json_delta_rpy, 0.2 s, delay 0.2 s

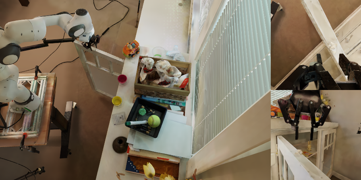R 497 330 -54, 2 3 -100, 85 53 3, 38. Camera 759 -647 1150, 2 45 -89, 100 -4 1

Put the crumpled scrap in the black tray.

{"arm": {"position": {"x": 1.1, "y": 3.7, "z": -3.3}, "rotation": {"roll": 0.0, "pitch": 0.3, "yaw": -1.3}, "grip": 0.44}}
